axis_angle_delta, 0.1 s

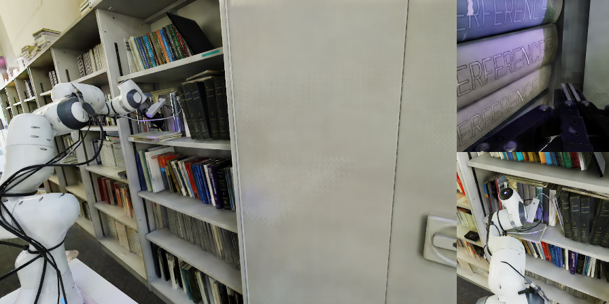R 743 302 484, 59 -2 -81, -81 0 -59, 0. Camera -131 -813 611, 79 58 -21, 58 -81 -8

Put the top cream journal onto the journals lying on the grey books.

position: -3.8 -0.3 2.2; rotation: 0.13 -0.99 0.04 6.6
